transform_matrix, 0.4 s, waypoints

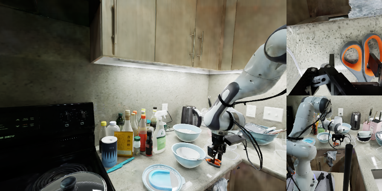R 550 -242 13, 0 0 -100, 2 100 0, 61. Camera 135 470 459, 88 -46 -10, -46 -89 2
matrix: -1.000 0.021 0.001 0.550 0.021 1.000 0.004 -0.242 -0.001 0.004 -1.000 0.013; gripper: 0.061

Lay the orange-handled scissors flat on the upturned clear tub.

matrix: -1.000 0.020 0.001 0.548 0.020 1.000 0.004 -0.242 -0.001 0.004 -1.000 0.016; gripper: 0.060
